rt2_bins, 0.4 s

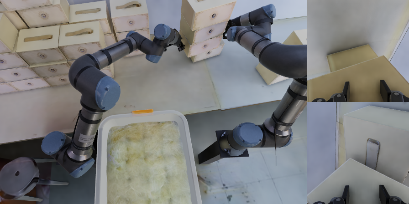R 679 -452 205, 32 62 -71, -78 -26 -57, 49. L 610 -217 198, 46 -46 -75, 88 30 36, 48. Camera -209 -22 1076, 42 0 -91, -4 -100 -2

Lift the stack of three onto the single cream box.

0 137 112 128 129 128 126 114 139 113 128 127 128 124 115
